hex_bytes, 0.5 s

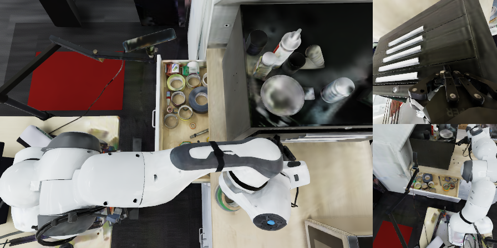R 311 745 117, 37 66 66, -88 0 48, 0. Camera 1091, 0 97 22, 100 0 0

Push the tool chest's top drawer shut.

7B4843857800800800FFF
